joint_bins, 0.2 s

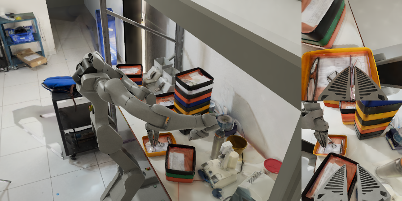R joints 19 -76 -128 -90 42 0 59, 486 -272 231, 6 56 -83, 99 -11 1, 29. L joints 48 37 74 -116 7 52 -57, 321 -55 48, -8 -38 -92, -97 24 -1, 9. Camera -240 -1385 1410, 31 77 -56, 93 -37 0

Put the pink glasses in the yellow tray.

128 128 128 128 128 128 128 64 128 128 128 128 128 128 128 0
